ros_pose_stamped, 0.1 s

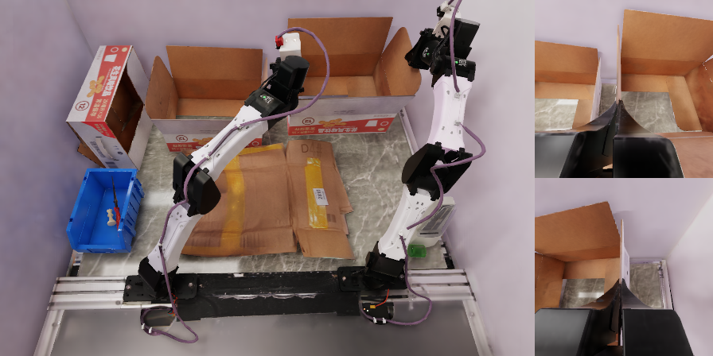R 573 -438 345, 93 5 -35, -1 -99 -16, 2. L 512 -69 322, 97 -8 -22, -5 -99 14, 2. Camera -191 45 943, 50 -6 -86, -5 -100 4
right_pose: {position: {x: 0.5734, y: -0.4382, z: 0.3452}, orientation: {x: -0.822, y: 0.049, z: -0.564, w: 0.066}}
right_gripper: {position: 0.0022}
left_pose: {position: {x: 0.5119, y: -0.0686, z: 0.3224}, orientation: {x: 0.780, y: 0.023, z: 0.622, w: 0.071}}
left_gripper: {position: 0.0024}

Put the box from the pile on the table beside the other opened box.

right_pose: {position: {x: 0.5769, y: -0.4426, z: 0.3327}, orientation: {x: -0.820, y: 0.057, z: -0.564, w: 0.077}}
right_gripper: {position: 0.0000}
left_pose: {position: {x: 0.5181, y: -0.0697, z: 0.3207}, orientation: {x: 0.778, y: 0.016, z: 0.624, w: 0.070}}
left_gripper: {position: 0.0000}
